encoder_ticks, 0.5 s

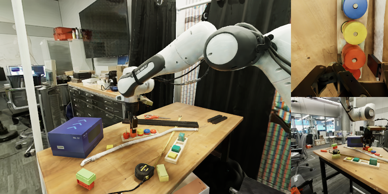R joints 2 35 0 -86 1 120 -62, 707 29 55, 0 0 -100, -90 44 0, 44. Camera 115 474 432, 71 -66 -25, -68 -73 -3
2067,2443,2054,1070,2063,3419,1339,44

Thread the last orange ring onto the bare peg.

2067,2403,2054,1064,2062,3386,1341,82
